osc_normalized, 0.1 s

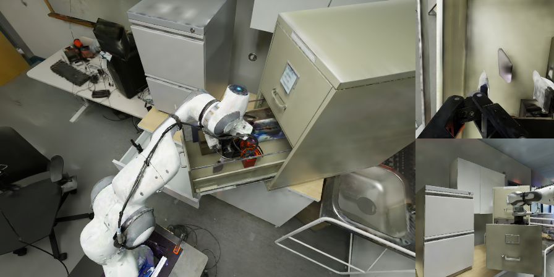R 536 -164 317, -14 4 -99, 69 72 -7, 52. Camera 102 -346 1116, 49 28 -82, 50 -87 0

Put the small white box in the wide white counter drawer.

[-0.001, -0.002, -0.004, 0.000, 0.003, -0.006, -0.31]
